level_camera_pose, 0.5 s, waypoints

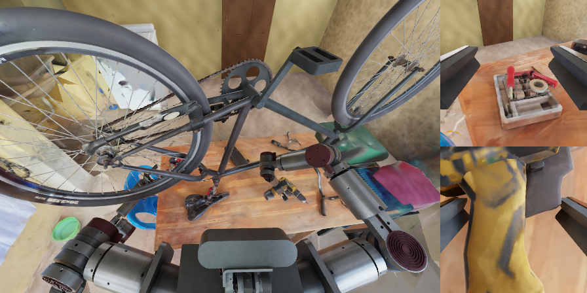R 377 976 457, 47 87 16, 35 -1 -94, 79. L -335 865 548, 40 15 91, 92 0 -40, 66. Camera 1019, 0 77 64, 100 -1 0
R594744364547587516535499406079 L416716387540515591592500460066

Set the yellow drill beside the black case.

R579744370529587540581499441059
